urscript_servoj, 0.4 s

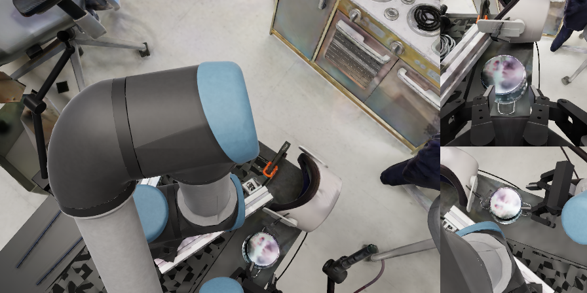R joints -244 -93 147 -107 -67 -146, 275 -40 88, 11 66 -74, 97 -24 -6, 46. Camera 188 -81 1073, -8 30 -95, 96 27 0
servoj([-4.2606, -1.6265, 2.5602, -1.8719, -1.1730, -2.5544])
rq_move(118)

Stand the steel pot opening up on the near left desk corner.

servoj([-4.4543, -1.3741, 2.5891, -1.9396, -1.1823, -2.8123])
rq_move(117)
